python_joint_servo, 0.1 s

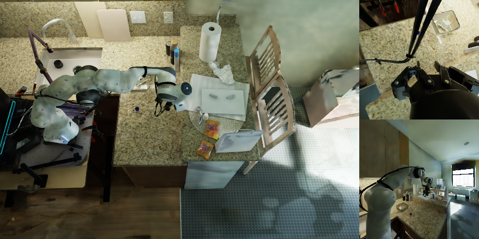R joints 1 46 2 -69 16 96 22, 662 100 248, -34 29 -90, 41 90 14, 54. Camera 691 -721 1641, 3 45 -89, 100 -5 1
arm.servo_j([0.009, 0.801, 0.038, -1.198, 0.281, 1.669, 0.379])
arm.gripper.move(0.054)

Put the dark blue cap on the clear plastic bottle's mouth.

arm.servo_j([-0.017, 0.790, 0.060, -1.284, 0.355, 1.629, 0.426])
